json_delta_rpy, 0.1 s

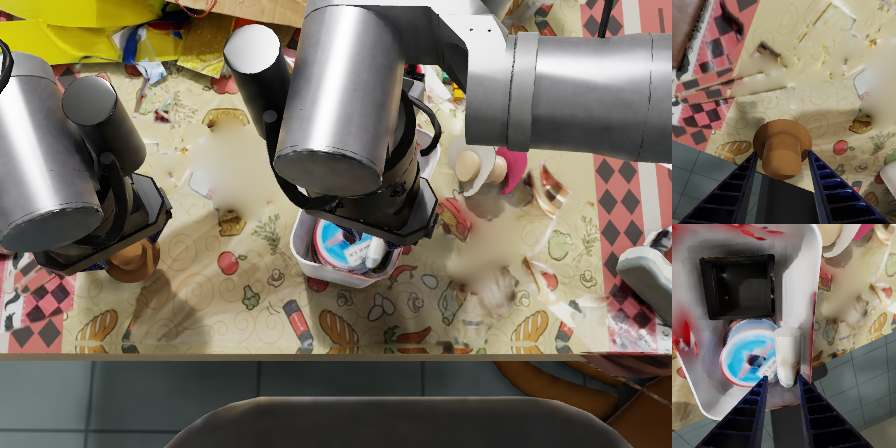R 306 -65 122, -6 -16 -99, -35 -92 17, 29. L 305 179 72, 0 0 -100, 47 -88 0, 50. Camera 148 1 858, 23 -4 -97, -1 -100 4

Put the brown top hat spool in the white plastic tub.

{"right": {"position": {"x": 1.9, "y": -3.5, "z": 8.0}, "rotation": {"roll": 0.8, "pitch": -0.4, "yaw": -1.7}, "grip": 0.41}, "left": {"position": {"x": -4.2, "y": -14.2, "z": 8.0}, "rotation": {"roll": 0.0, "pitch": 0.0, "yaw": 0.8}, "grip": 0.07}}
